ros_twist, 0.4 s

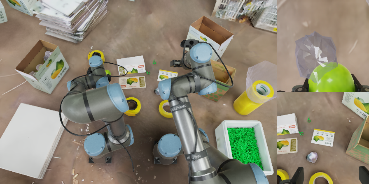R 371 -266 421, 46 -1 -89, 0 -100 1, 87. L 431 215 62, 0 0 -100, 74 -67 0, 57. Camera -231 -43 1269, 46 1 -89, 1 -100 -1

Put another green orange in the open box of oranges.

right_twist: {linear: {x: 0.000, y: 0.000, z: 0.000}, angular: {x: 0.00, y: 0.00, z: 0.00}}
right_gripper: {position: 0.088}
left_twist: {linear: {x: 0.128, y: 0.384, z: 0.251}, angular: {x: 0.10, y: -0.08, z: 0.47}}
left_gripper: {position: 0.017}
